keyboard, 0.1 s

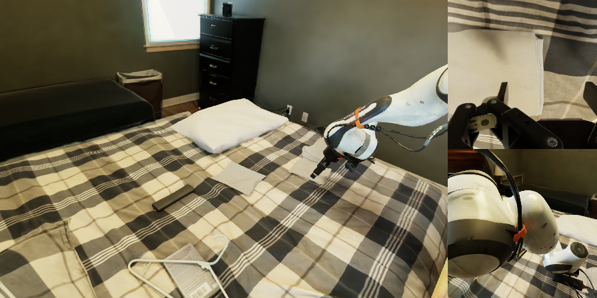R 453 655 907, -28 94 21, -61 -1 -79, 87. Camera 693, 2 52 86, 100 -5 0

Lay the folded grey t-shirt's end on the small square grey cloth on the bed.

-
